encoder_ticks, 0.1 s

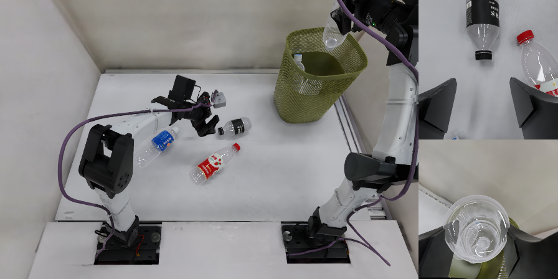R joints -8 104 143 -47 -28 -27, 472 -302 503, 93 34 -14, 37 -85 39, 54. L joints -26 106 78 -20 34 33, 385 32 116, 25 -74 -63, -95 -31 -1, 69. Camera -110 41 852, 50 0 -87, -1 -100 0
1956,3235,3679,1511,1730,1742,54,1753,3257,2935,1819,2433,2428,69

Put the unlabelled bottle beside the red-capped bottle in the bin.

1946,3254,3723,1513,1760,1787,13,1753,3257,2935,1819,2433,2428,68
